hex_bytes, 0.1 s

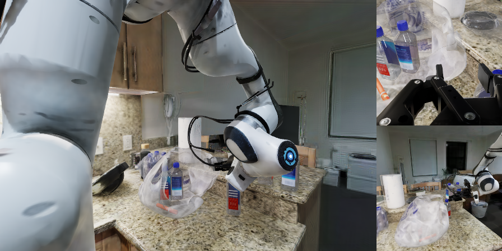R 131 216 718, -29 34 90, 95 0 30, 51. Camera 435, 0 7 100, 100 1 0

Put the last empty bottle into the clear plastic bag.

7E88647ED8207FB7FA6E3
